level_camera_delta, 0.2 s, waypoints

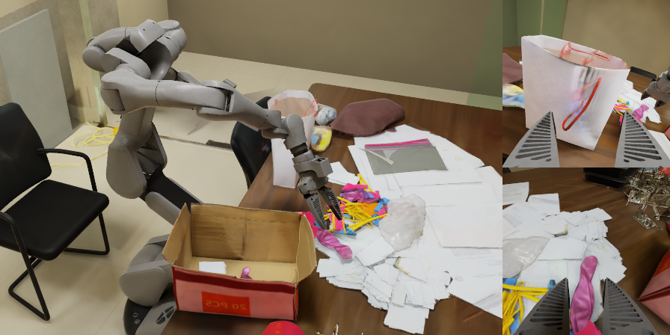R 259 1152 1378, 41 77 -49, -77 0 -64, 63. L 34 1050 1825, 88 36 -31, -20 -30 -93, 119. Camera 1265, 0 56 83, 100 0 0

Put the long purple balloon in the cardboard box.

R500514498500503499501
